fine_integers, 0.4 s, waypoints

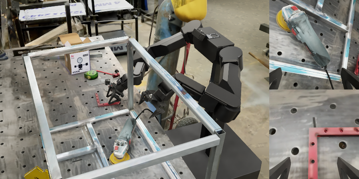R 618 -86 44, 69 -8 -72, -12 -99 -1, 71. L 529 293 217, 60 -15 -78, 28 -88 39, 89. Camera 996 1425 1175, -28 -78 -56, -94 34 0
61843,-8634,4406,28765,-1700,11551,7054,52945,29263,21704,26549,5699,8522,8896

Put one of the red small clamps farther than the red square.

59835,-13772,8083,29074,-85,11665,7597,52949,29252,21723,26547,5730,8529,8979
